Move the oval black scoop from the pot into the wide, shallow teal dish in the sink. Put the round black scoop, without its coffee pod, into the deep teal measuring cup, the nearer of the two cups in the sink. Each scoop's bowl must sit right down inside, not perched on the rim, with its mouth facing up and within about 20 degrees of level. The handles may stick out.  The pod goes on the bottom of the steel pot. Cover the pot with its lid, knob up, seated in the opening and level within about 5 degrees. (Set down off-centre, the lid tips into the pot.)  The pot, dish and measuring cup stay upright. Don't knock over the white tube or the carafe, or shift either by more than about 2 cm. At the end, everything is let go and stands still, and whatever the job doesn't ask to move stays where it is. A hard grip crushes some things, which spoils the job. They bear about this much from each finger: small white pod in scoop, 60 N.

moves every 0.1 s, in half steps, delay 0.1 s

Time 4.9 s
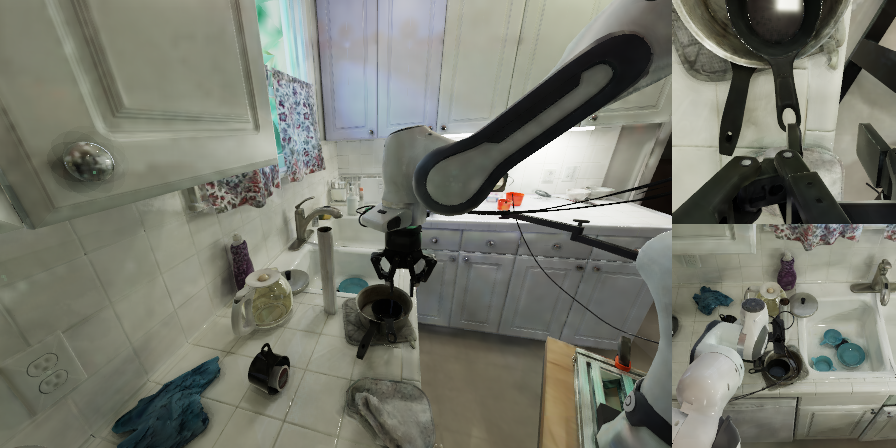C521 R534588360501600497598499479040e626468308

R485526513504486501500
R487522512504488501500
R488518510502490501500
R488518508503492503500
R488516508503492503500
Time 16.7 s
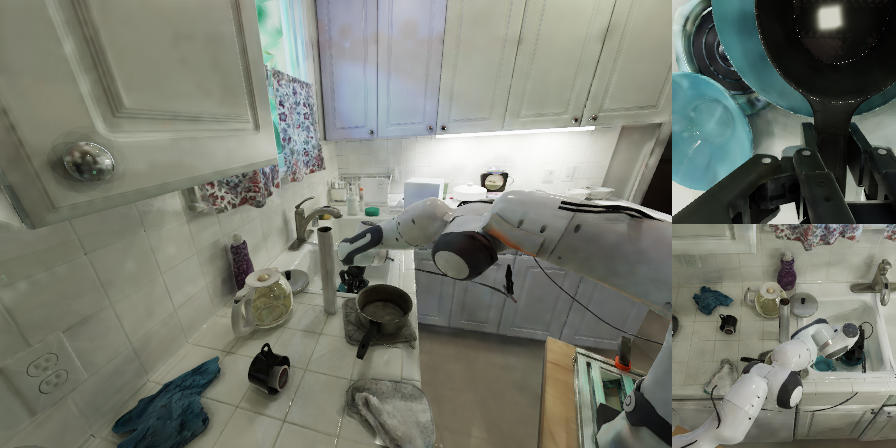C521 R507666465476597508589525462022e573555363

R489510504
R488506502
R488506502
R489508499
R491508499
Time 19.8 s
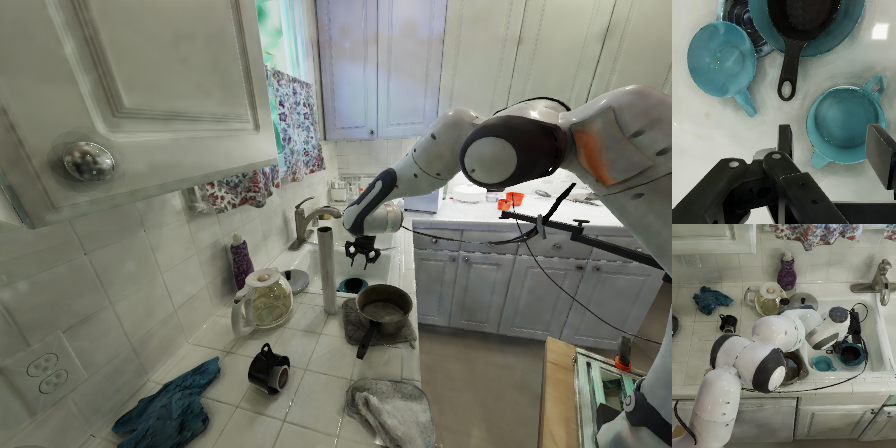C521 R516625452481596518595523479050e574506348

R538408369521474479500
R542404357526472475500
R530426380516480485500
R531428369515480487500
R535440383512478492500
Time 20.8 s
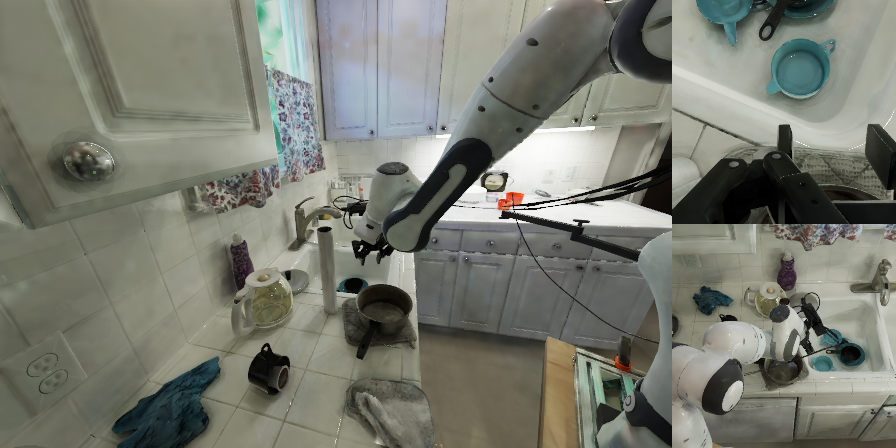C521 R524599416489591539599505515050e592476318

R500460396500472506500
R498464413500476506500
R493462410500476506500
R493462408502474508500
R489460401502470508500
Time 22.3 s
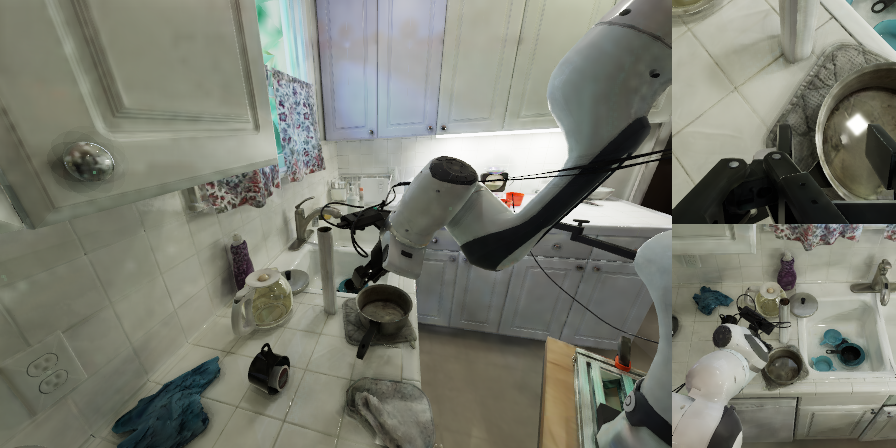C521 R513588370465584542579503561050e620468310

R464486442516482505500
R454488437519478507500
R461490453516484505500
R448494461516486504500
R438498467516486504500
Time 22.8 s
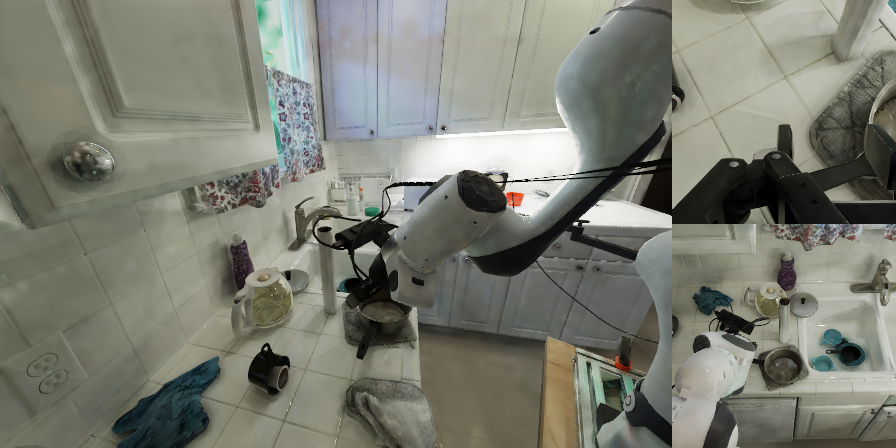C521 R507587357457579544570499571050e619468308

R422504463518484503500
R431506473515488502500
R426512468516484505500
R422516465520482511500
R419516460523480514500
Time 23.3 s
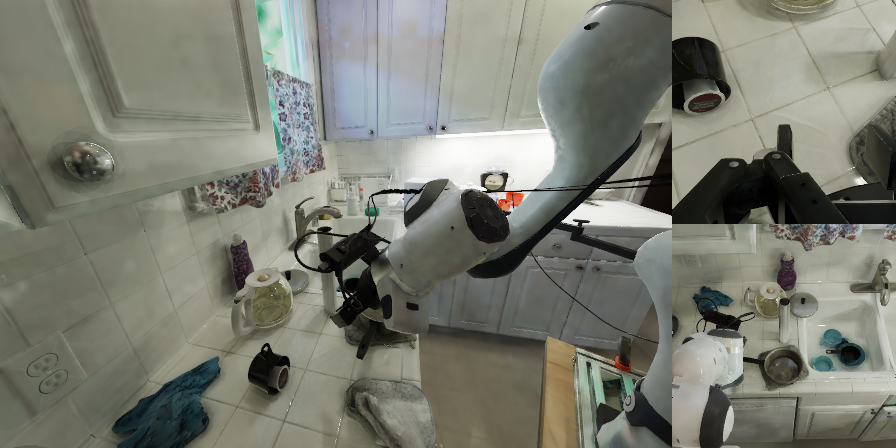C521 R497589348450574544562496579050e612469307

R413520453524478518500
R408520451525476522500
R413518455522478523500
R419514460518482519500
R429508467515486514500
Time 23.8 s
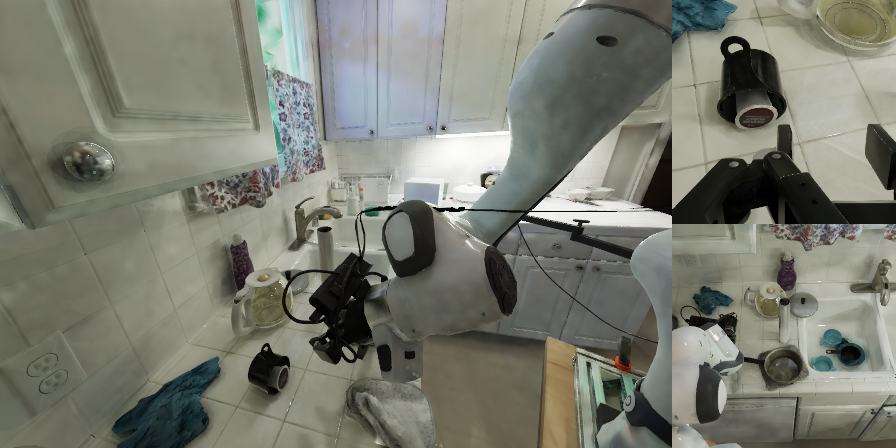C521 R486594338436563544549490586050e601471305

R437502473514490510500
R445498479511492509500
R451496484511494509500
R457496488509494508500
R461496489509494508500
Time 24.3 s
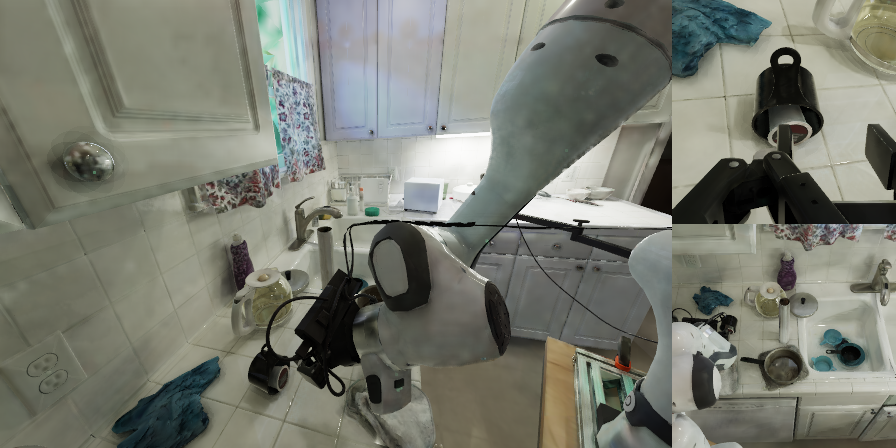C521 R479596333431558543544487589050e594473304

R464496490507496508500
R465494490507496508500
R465494490507496508500
R470494492506496506500
R474492496504498507500
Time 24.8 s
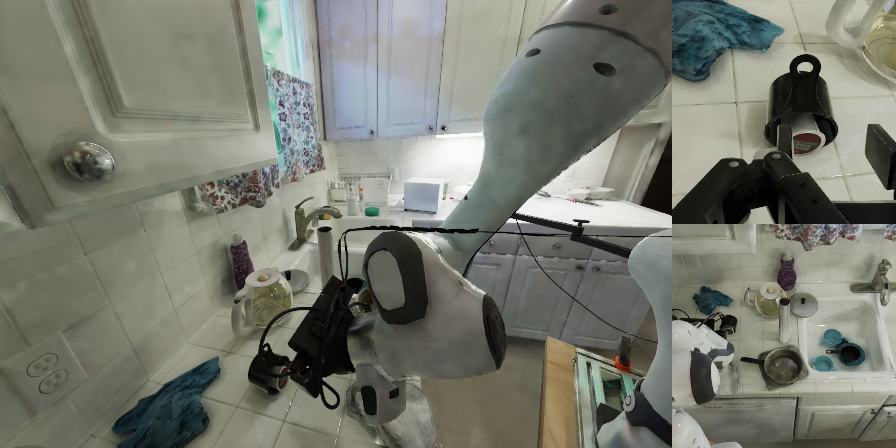C521 R475597331429556542541485590050e591474303

R477492499504500507500
R479490500504500507500
R481490500504500505500
R481490500504500505500
R485492498
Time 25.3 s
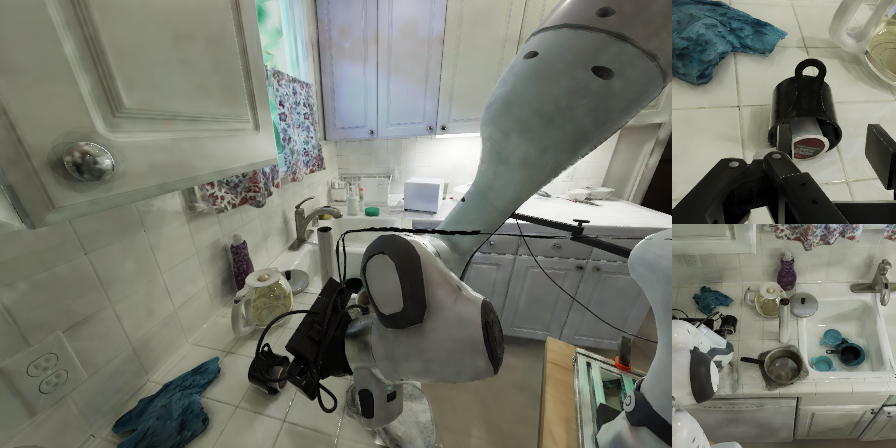C521 R474597331428555543541484590050e591474303

R489496499
R496498499
hold
hold
hold
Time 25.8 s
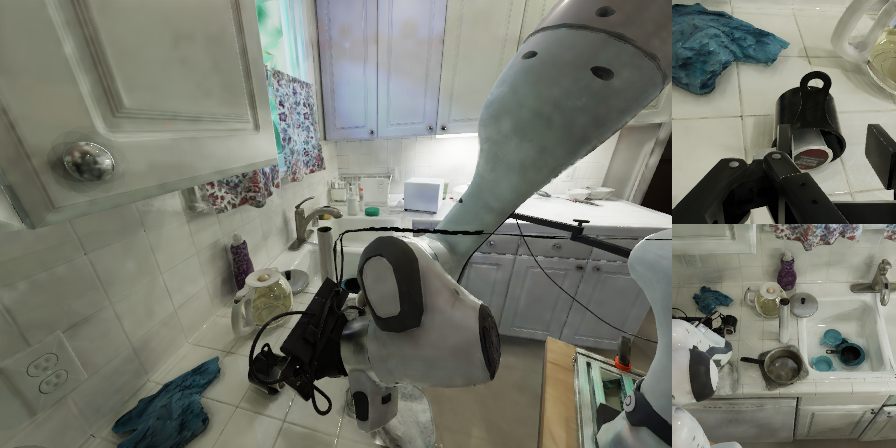C521 R472596330427553543541484590050e589475302

R479516515
R460528525
R449538530
R446544535
R452542534
R457536532
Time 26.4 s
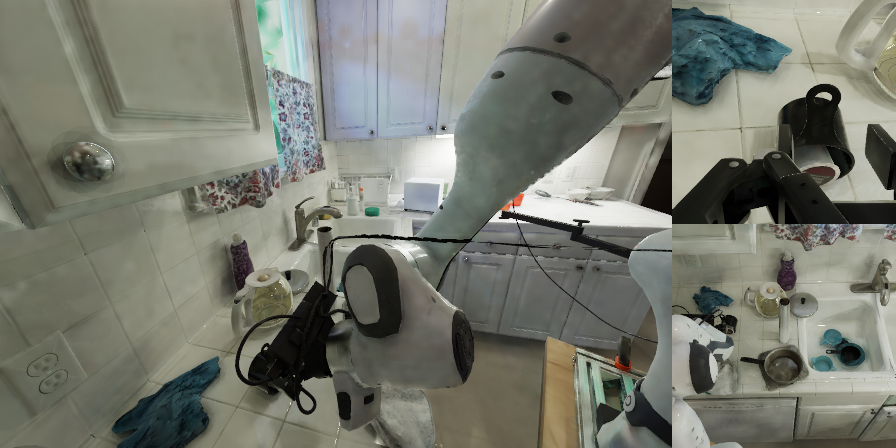C521 R466599333426552543541484590050e583478303

R466530525
R476520518
R481516514
R485514513
R485512513
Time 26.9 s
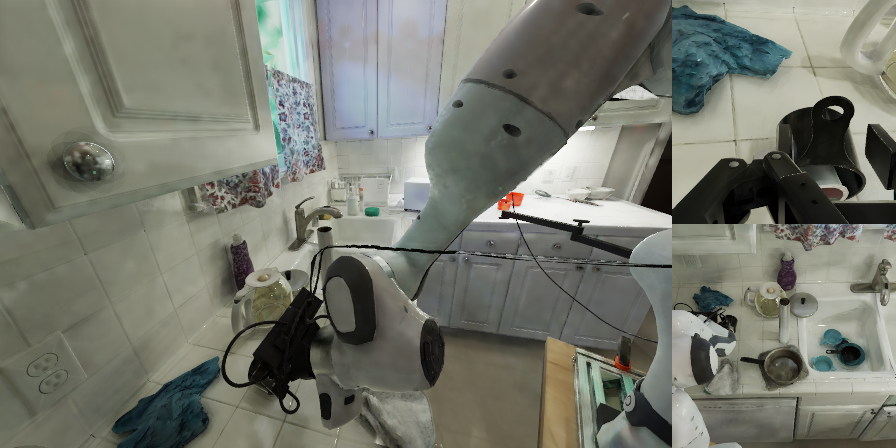C521 R460604336426552544542483589050e576482304

R488514514498498499500
R487514512
R489514512
R494510508
R498508507
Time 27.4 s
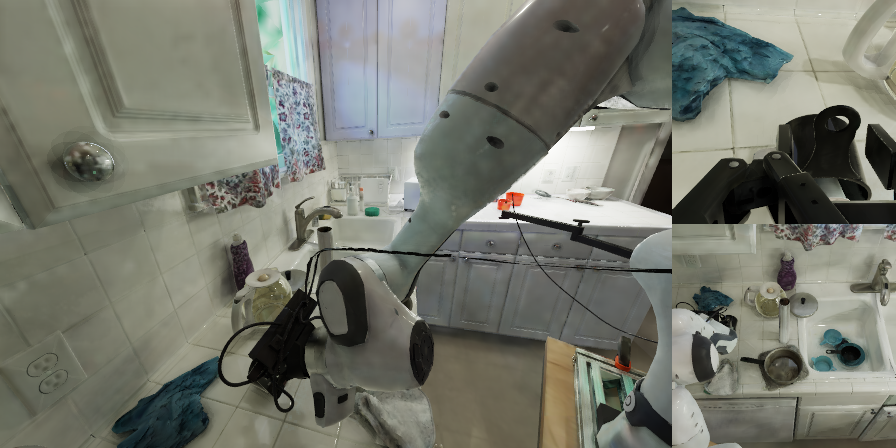C521 R457605338426551544542483589050e574484304

R499504504
R501504504
R502502506
R504502505
R504504505
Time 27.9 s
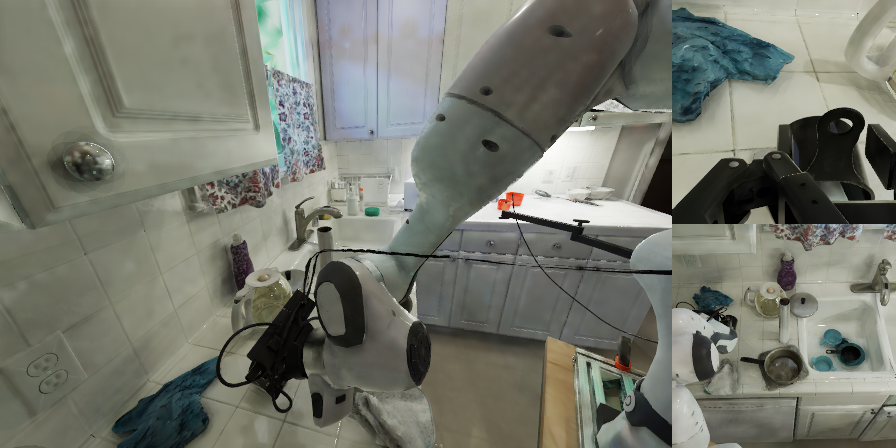C521 R457606338426551544542484589050e573485304

R502504501
R502502499
hold
hold
hold
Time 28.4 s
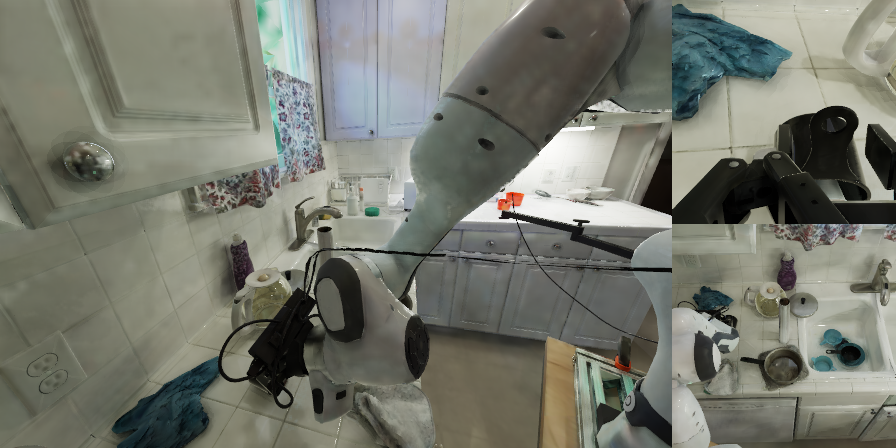C521 R457606339426552543541484590050e573485305

hold
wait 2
R500500500500500500460
R500498500500500500460
R500498500500500500460
R500498500500500500463
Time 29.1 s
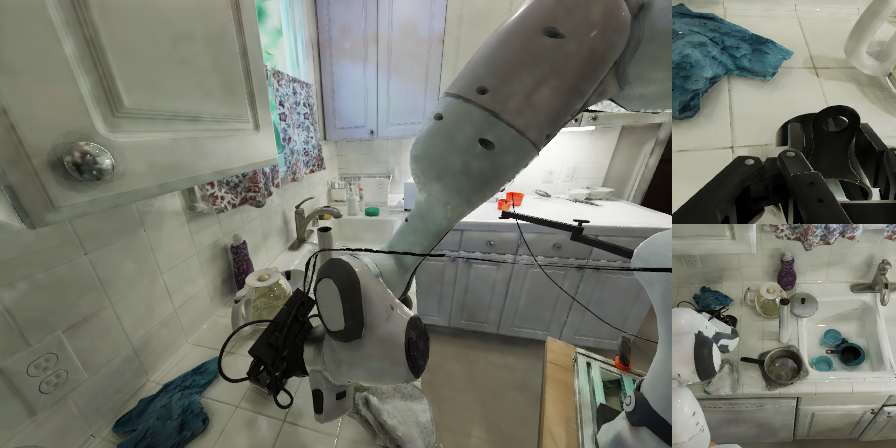C521 R457606339426552543541485590033e573485305

R500498500500500500470
R500498500500500500470
R511454503491502492470
R521410506481502485490
R543392525483520493490
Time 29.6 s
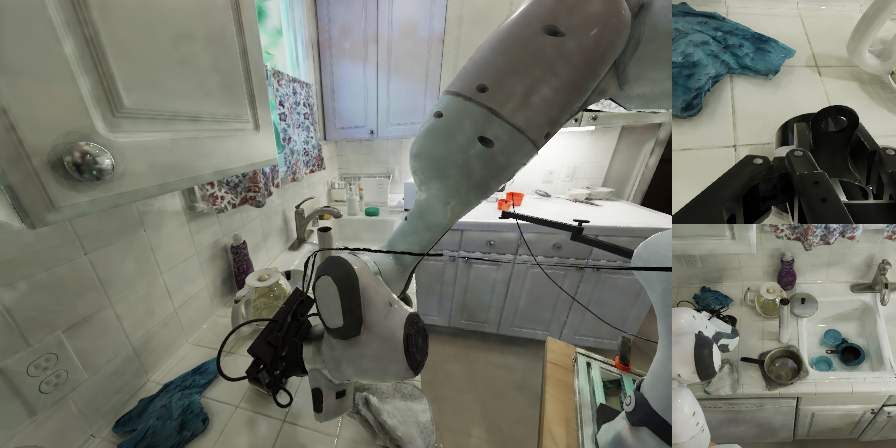C521 R457605338428555541541486590030e574484305

R559382543490534503490
R580406551498544507490
R598436547500548506490
R588462540504542505490
R593474545505542503490
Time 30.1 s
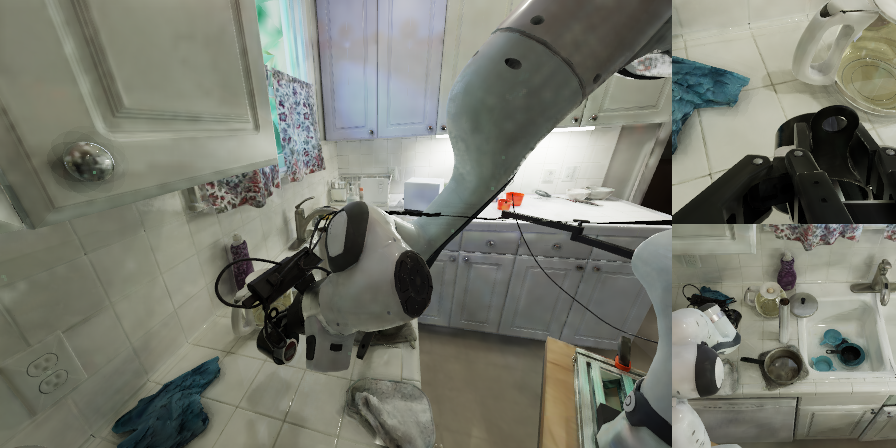C521 R464589346436558550557494582030e586477306

R597480552504544501490
R589482550504540501490
R594480553504542499490
R599478558504544499490
R590480550504540499490
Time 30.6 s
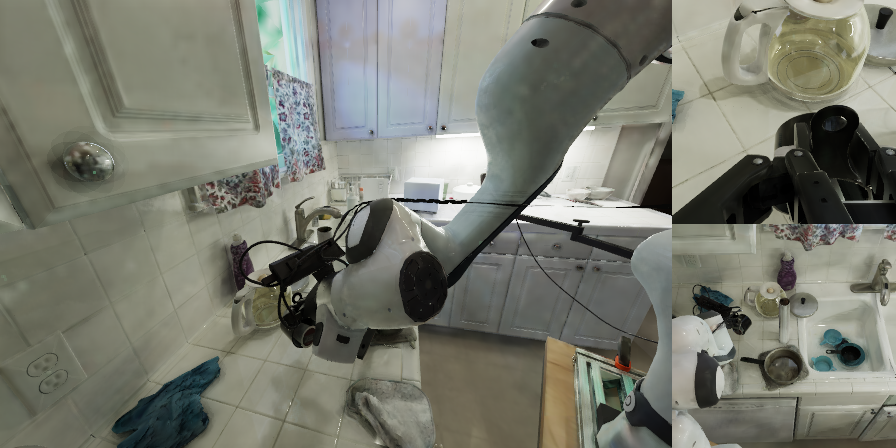C521 R475587355448557563575496566030e593473305

R597480552504542499490
R602482555502546499490
R594484549501540498490
R599486551501542498490
R604488554501544498490
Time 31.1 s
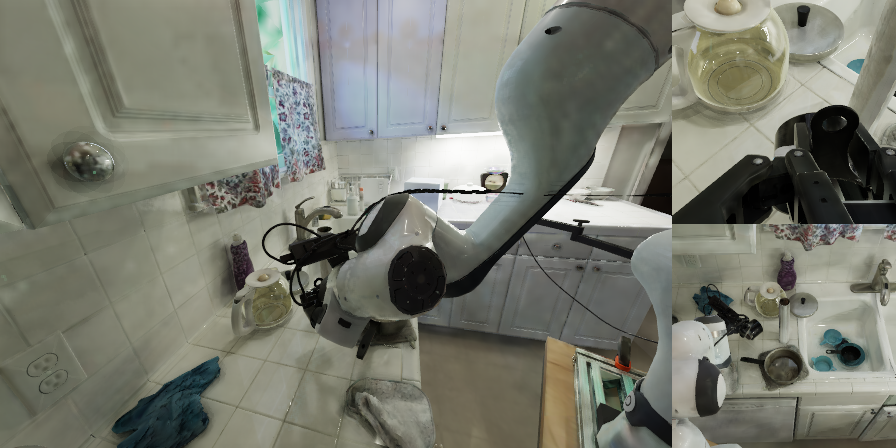C521 R487584364463556574588498547030e598472305

R599490549501540496490
R604490552501542496490
R609490555501546498490
R601490549501542496490
R603496548499544498490
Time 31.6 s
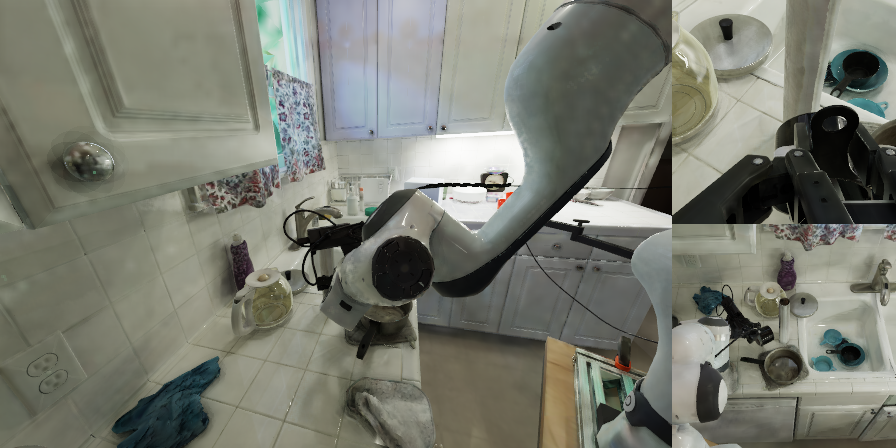C521 R499583374480556580597499525030e601471306

R607500549499546498490
R601502544499542498490
R606504545499544498490
R609504548498548499490
R600504541498544499490
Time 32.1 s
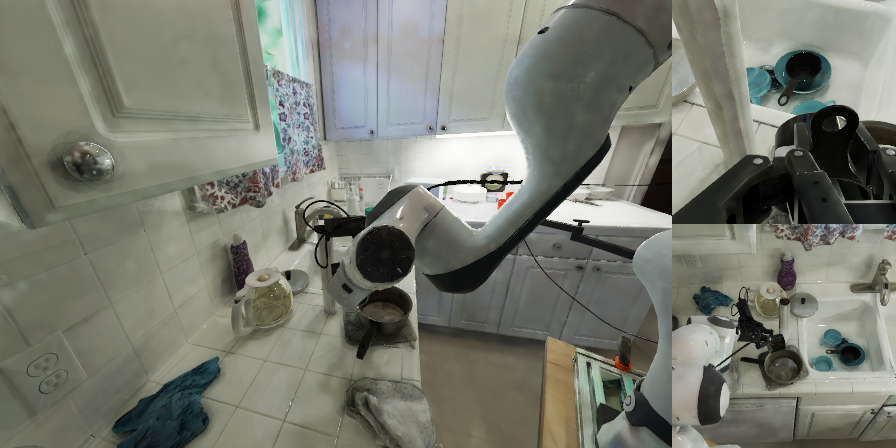C521 R512583383498557582600499503030e602471307

R600502541498548499490
R600500541500552500490
R583522525511544496490
R562548510521532494490
R540566486533520490490
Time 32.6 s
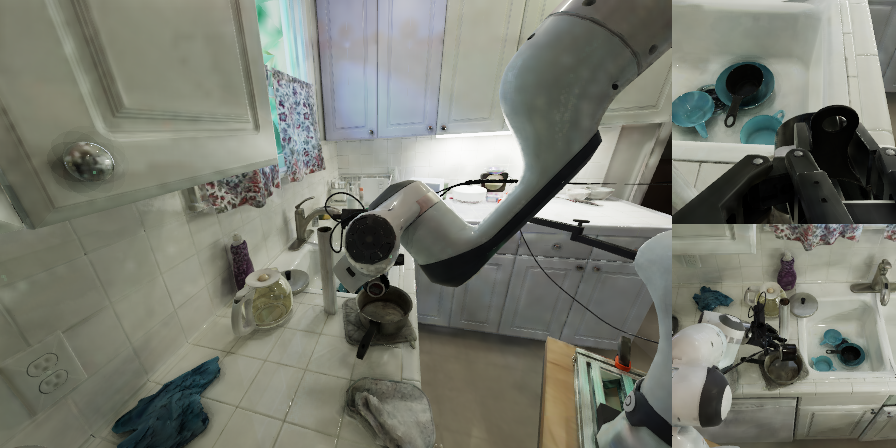C521 R525584391517557581598501479030e600471308

R523568474538514486490
R513548473534508488490
R506528473538506486490
R504508480540506488490
R505498482540506488490
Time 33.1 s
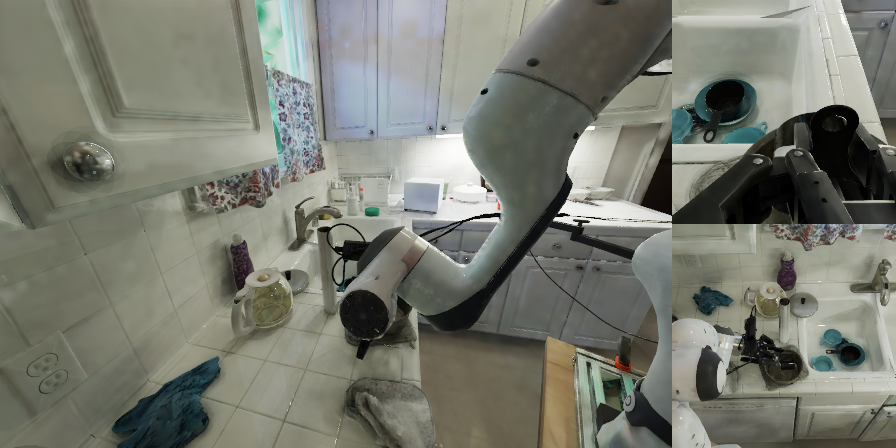C521 R527595387524542588597500474030e587477307

R507494488533506490490
R507492489529504491490
R510490491529504491490
R511488488531504491490
R510488486531504491490
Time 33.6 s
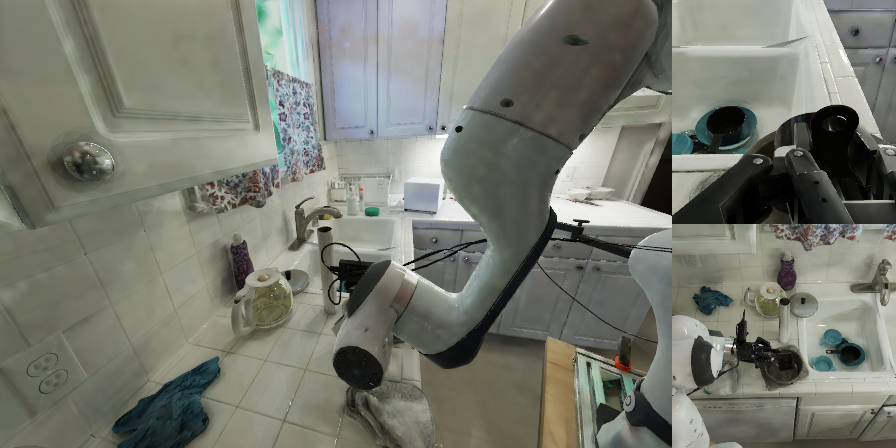C521 R526597384526528593596500473030e577482304

R507490483531504491490
R509488487527504492490
R510486493521504494490
R514484498517504495490
R516480499513506496490
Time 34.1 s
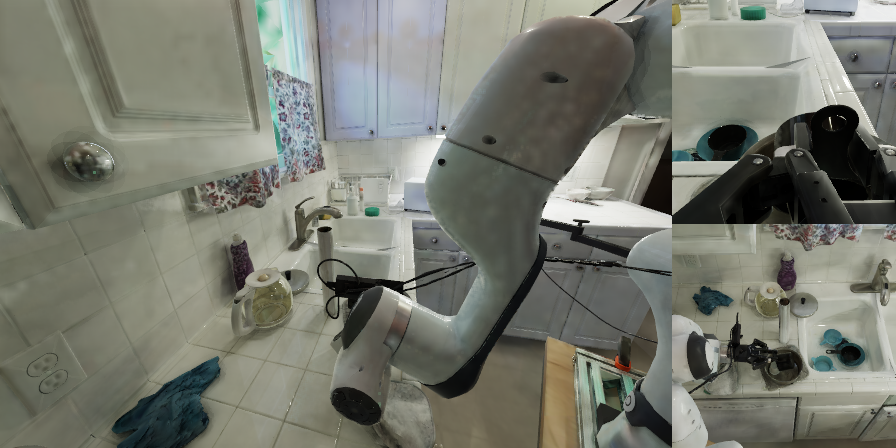C521 R525599382526518595597499474030e571486302

R518478499511506496490
R518476499511506496490
R518482497510504497490
R513490496506504498490
R511498496
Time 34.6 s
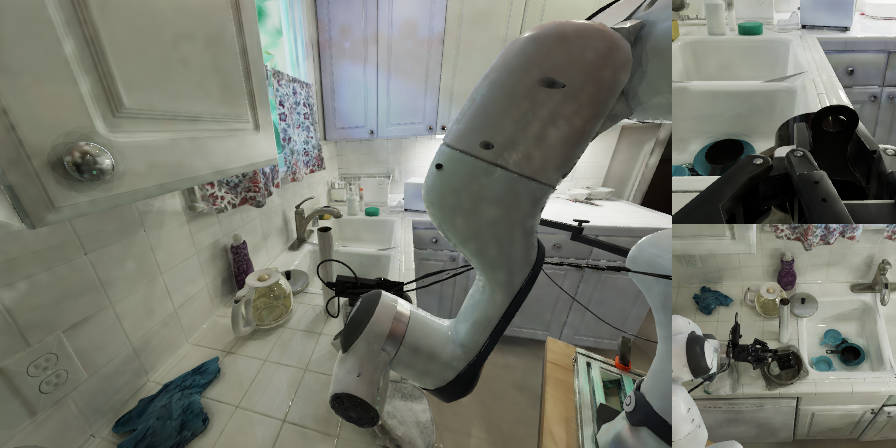C521 R526596382527513595596500473030e570487301

R511500496
R510502499
R506500500
R504500501
hold
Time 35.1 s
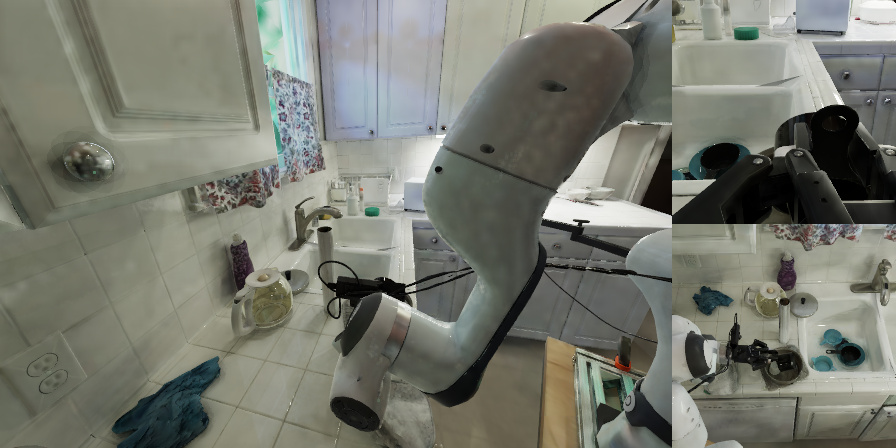C521 R527596381528512595596500472030e570487301

hold
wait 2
R504464511490498503490
R508428525483498505490
R510408539467498510490
R511400549454496512490
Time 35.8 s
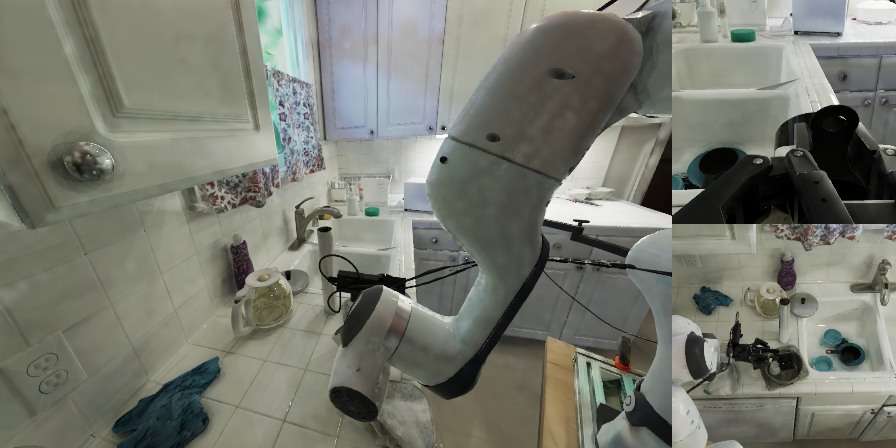C521 R527592383529513595595500470030e574484302

R512418565443498513490
R513436578440498514490
R509460583440498514490
R503478585441498512490
R493490586443496513490
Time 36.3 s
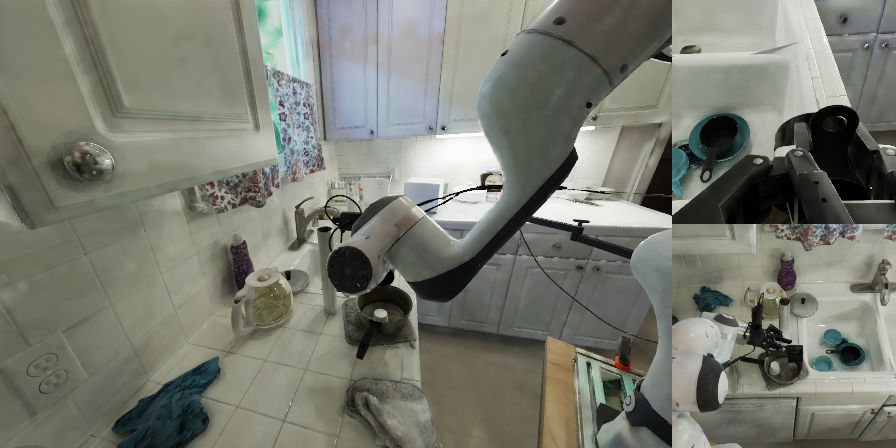C521 R529580396529545584595499468030e595473308

R483498587443496513490
R476504593447496512490
R473508598451494511490
R472508586464492507490
R469516589464492507490
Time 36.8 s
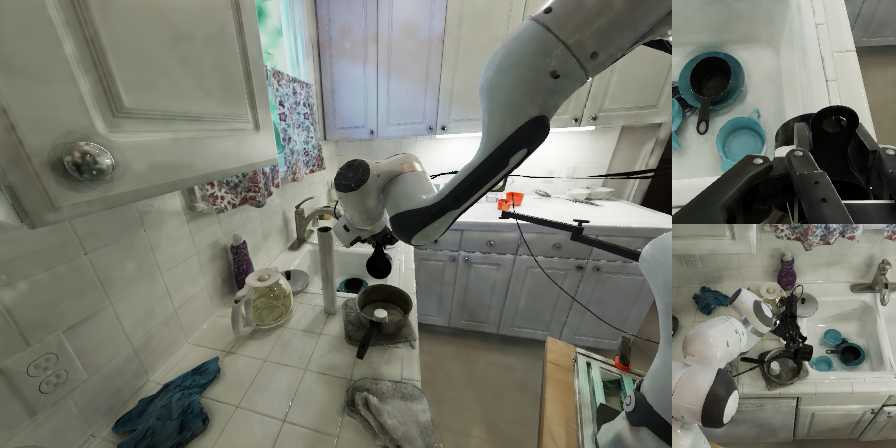C521 R530580410526574562594496466030e600472313

R467522590461494508490
R465530598459494510490
R465534611459494510490
R469534604469492509490
R466544600473492506490
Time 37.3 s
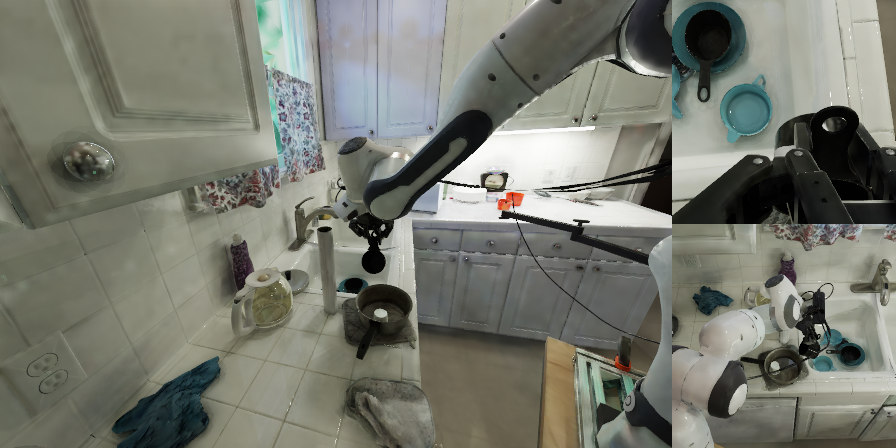C521 R528584423521590539594494465030e592477321

R463554597473492506490
R463560597471492507490
R472546580476494503490
R475544583474494504490
R474544585469494507490
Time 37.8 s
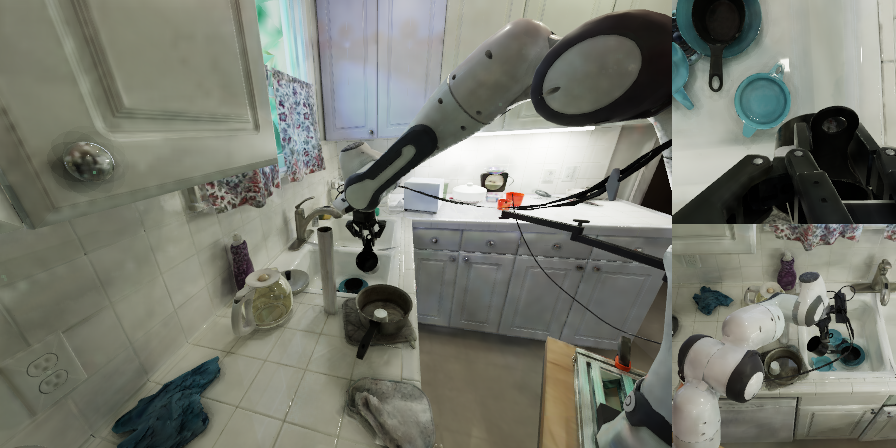C521 R525593436515596523594493467030e583487333

R474540585469494509490
R478544592464494513490
R481552594460494519490
R481568587456494522490
R483578582461492524490
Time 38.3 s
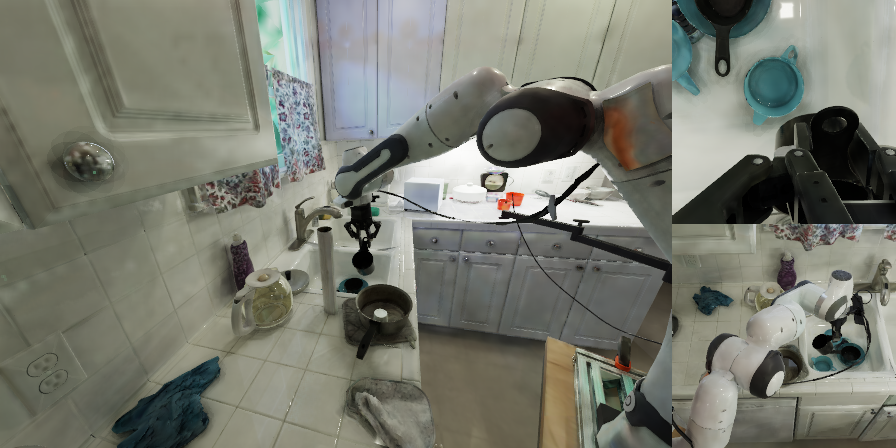C521 R523600447509600501594492468030e579501347

R486570569470492519490
R487568552482492516490
R486558536489492512490
R487548525493494511490
R491536517494494508490
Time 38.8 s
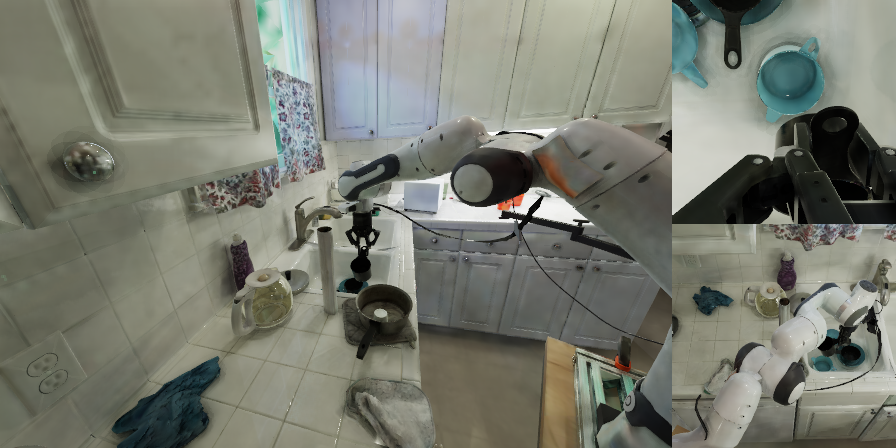C521 R522613454500599486595495469030e579519361

R497528518496494507490
R501522518496494507490
R504520520496496507490
R506518519496496507490
R508520519496496507490
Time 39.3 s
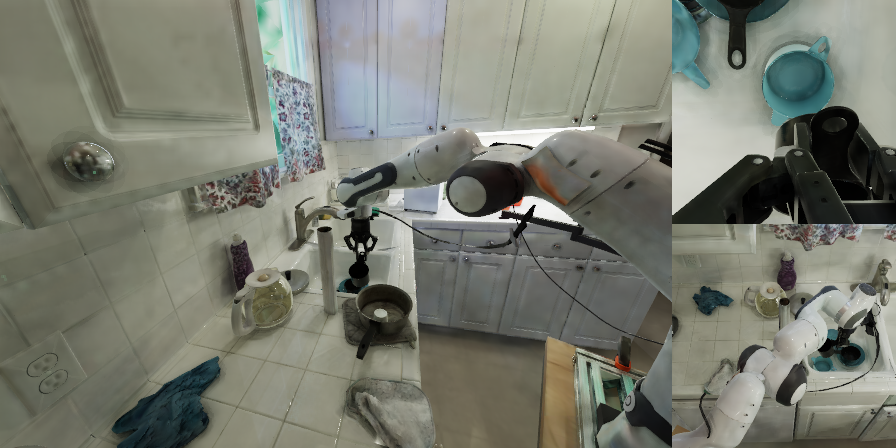C521 R520618454499599484595496470030e579524363

R507520517496496507490
R505516517496496507490
R505510517498496507490
R505504517498496507490
R505502517498496507490
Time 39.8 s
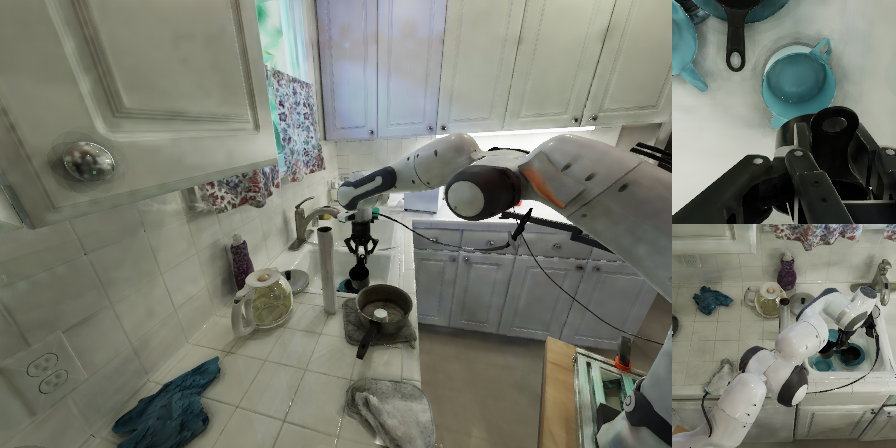C521 R521621454499599483595496470030e579526364

R505500517498496507490
R505500517498496507490
R507502515498496507490
R505502511
R501502504
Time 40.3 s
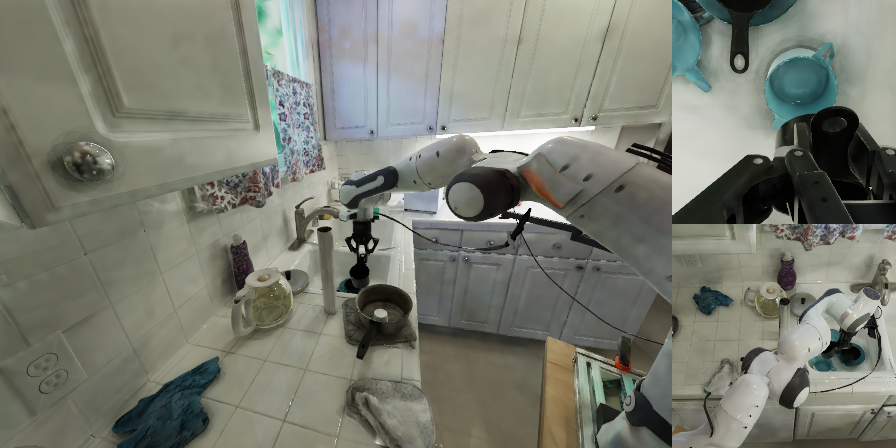C521 R521621456496598483596498472030e580528365

hold
R494500495
R496498495
hold
hold
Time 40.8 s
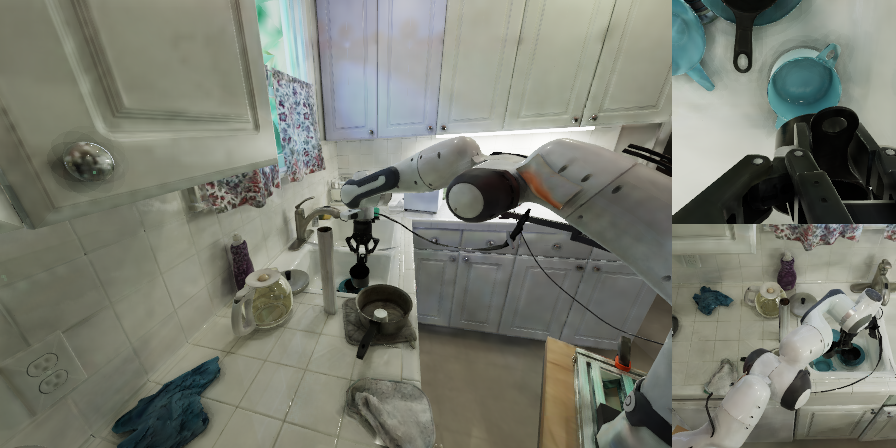C521 R521621456495598482596500472030e581529366

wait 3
R504500499
R504500501
R504500501
R504500499
hold
hold
